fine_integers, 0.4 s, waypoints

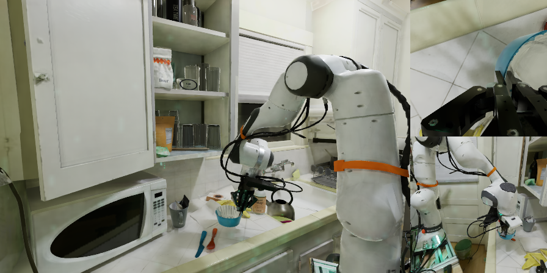R 376 -303 105, 20 20 -96, 78 56 28, 8. Camera 179 560 541, 39 -91 -10, -92 -39 0
37637,-30285,10473,13636,26992,4201,817

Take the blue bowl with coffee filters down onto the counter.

36888,-31558,6178,13557,26875,3895,0
